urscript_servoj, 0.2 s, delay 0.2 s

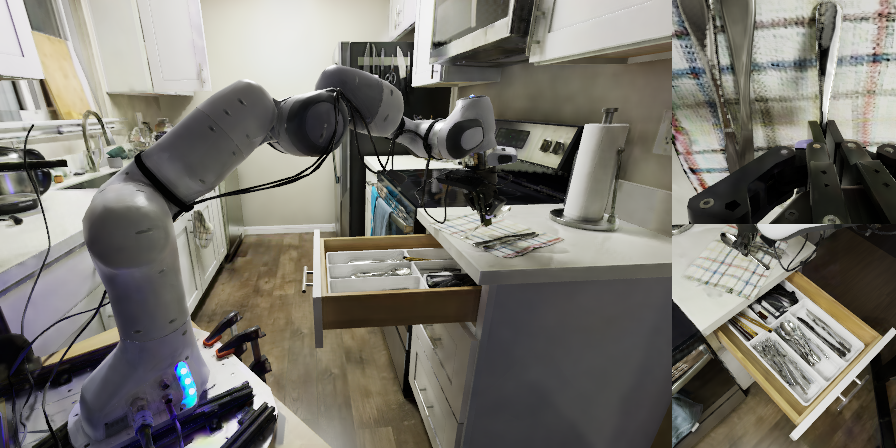R joints -16 53 -5 -56 1 124 7, 800 -281 41, 22 -14 -96, 42 91 -3, 7. Camera -134 -568 361, 68 64 -34, 68 -73 -1
servoj([-0.2789, 0.9232, -0.0797, -0.9792, 0.0138, 2.1707, 0.1192])
rq_move(234)

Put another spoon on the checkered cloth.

servoj([-0.2991, 0.9440, -0.0517, -0.9793, 0.0380, 2.2058, 0.0707])
rq_move(192)
